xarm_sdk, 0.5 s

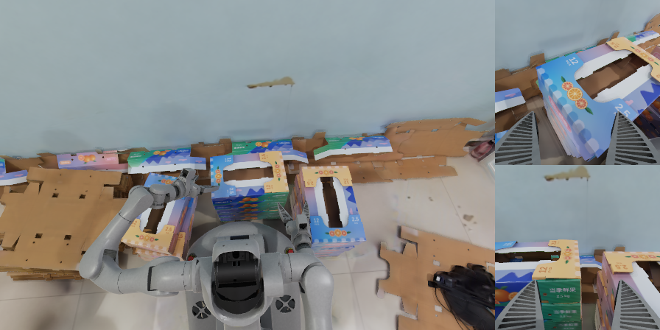R 336 -259 535, 93 0 -37, -1 -100 -2, 119. L 484 143 525, 50 -48 -73, -57 -81 14, 118. Camera -142 -30 1746, 50 -2 -86, -7 -100 -1
right.set_servo_cartesian([336.3, -259.0, 534.7, -177.0, -68.3, -3.4])
right.set_gripper_position(843)
left.set_servo_cartesian([484.1, 143.2, 525.4, 169.3, -42.4, -28.1])
left.set_gripper_position(839)

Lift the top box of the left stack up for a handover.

left.set_servo_cartesian([457.5, 213.1, 503.0, 171.2, -36.3, -20.3])
left.set_gripper_position(849)
